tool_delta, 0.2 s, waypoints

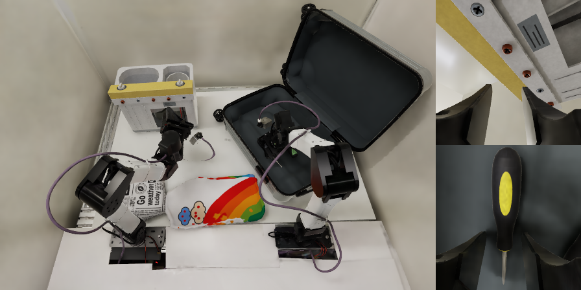R 209 913 525, -27 89 36, 81 1 58, 42. L -209 716 594, -5 2 100, -49 87 -4, 33. Camera 949, -2 85 53, 100 2 0

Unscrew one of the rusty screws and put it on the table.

R500500497500500500501 L501499503500501500499
